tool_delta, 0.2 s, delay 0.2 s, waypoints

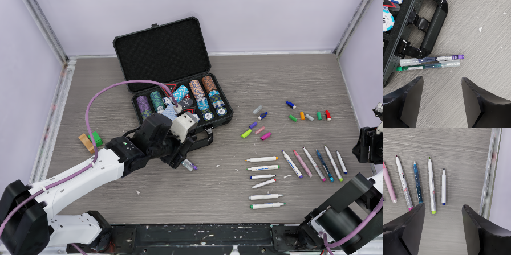R 481 802 386, -7 71 70, 99 -1 11, 49. L -64 817 397, 52 70 49, 68 0 -73, 49. Camera 951, -3 86 50, 100 3 0

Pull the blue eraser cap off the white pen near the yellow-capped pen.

R501500500501500499501 L493500499499499501501
